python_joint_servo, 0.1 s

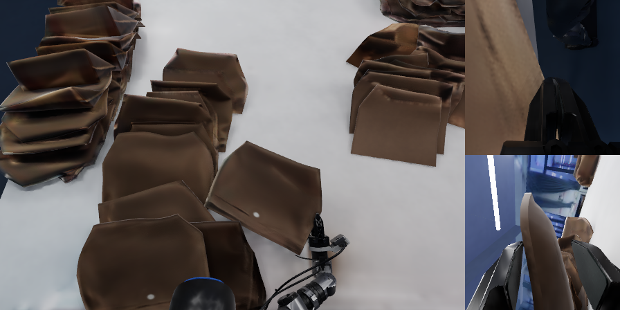R joints -30 -17 -66 40 52 51 56, 331 -310 138, 93 8 36, 37 -10 -92, 43. L joints -21 109 -109 -2 18 -32 38, 15 275 13, 24 -42 -87, -95 10 -30, 0. Camera 48 -31 1028, 49 -1 -87, 2 -100 2
right.servo_j([-0.526, -0.297, -1.144, 0.701, 0.905, 0.895, 0.978])
right.gripper.move(0.043)
left.servo_j([-0.368, 1.900, -1.906, -0.042, 0.313, -0.565, 0.660])
left.gripper.move(0.000)

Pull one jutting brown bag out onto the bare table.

right.gripper.move(0.014)
left.servo_j([-0.378, 1.904, -1.896, -0.044, 0.305, -0.558, 0.672])
